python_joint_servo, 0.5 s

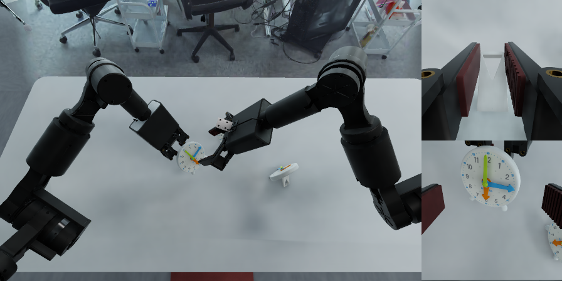R joints -43 82 86 -95 51 101 -21, 474 30 180, 11 55 -83, 96 -27 -5, 86. L joints 27 93 -82 -64 -46 104 -103, 497 95 68, -11 -41 -91, 80 -58 16, 22. Camera 208 24 740, 46 -1 -89, 0 -100 1
right.servo_j([-0.757, 1.427, 1.505, -1.663, 0.889, 1.764, -0.358])
right.gripper.move(0.086)
left.servo_j([0.464, 1.617, -1.426, -1.113, -0.803, 1.808, -1.793])
left.gripper.move(0.022)

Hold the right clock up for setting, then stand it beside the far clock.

right.servo_j([-0.831, 1.343, 1.554, -1.868, 0.835, 2.027, -0.035])
left.servo_j([0.213, 1.667, -1.169, -0.761, -0.747, 1.737, -1.242])
left.gripper.move(0.000)
